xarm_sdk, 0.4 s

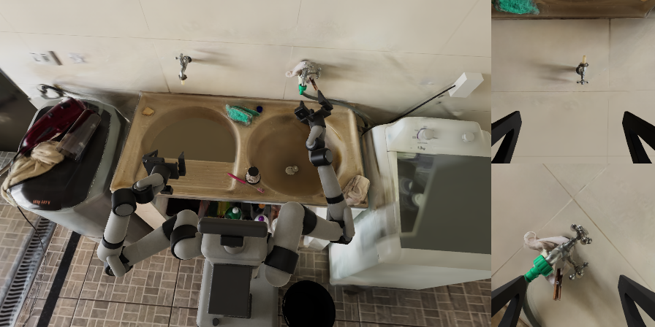R 565 -250 318, 97 20 12, 4 -67 74, 79. L 279 251 318, 93 -1 -37, 1 100 1, 89. Camera -200 -42 1182, 47 3 -88, 6 -100 0
right.set_servo_cartesian([564.6, -250.0, 317.8, 80.5, -41.2, 107.8])
right.set_gripper_position(746)
left.set_servo_cartesian([279.5, 251.2, 317.9, 178.0, 68.2, 177.4])
left.set_gripper_position(842)

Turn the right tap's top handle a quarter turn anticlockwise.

right.set_servo_cartesian([598.0, -244.0, 334.9, 81.1, -66.9, 104.5])
right.set_gripper_position(737)
